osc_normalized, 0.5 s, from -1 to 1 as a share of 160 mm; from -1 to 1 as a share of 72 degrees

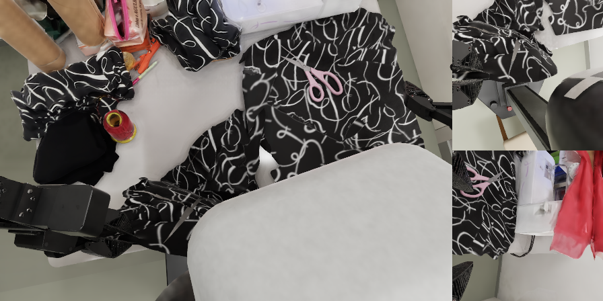R 376 -344 188, 78 21 -59, 26 -96 1, 92. L 120 215 251, -27 -42 -86, -96 21 20, 9. Camera 145 56 824, 17 -1 -98, -8 -100 0

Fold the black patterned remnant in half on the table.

[0.000, 0.000, 0.000, 0.000, 0.000, 0.000, -1.00, 0.104, -0.109, 0.032, 0.002, 0.013, -0.049, 1.00]
